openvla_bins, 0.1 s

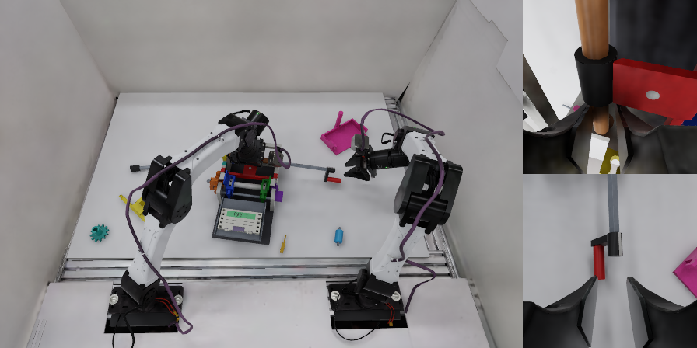R 275 -16 1007, -83 10 55, 16 -90 40, 29. L -70 -53 1045, 9 26 96, -14 96 -25, 24. Camera 946, 0 -53 -85

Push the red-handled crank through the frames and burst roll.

127 129 130 128 128 128 81 128 128 128 128 128 128 63
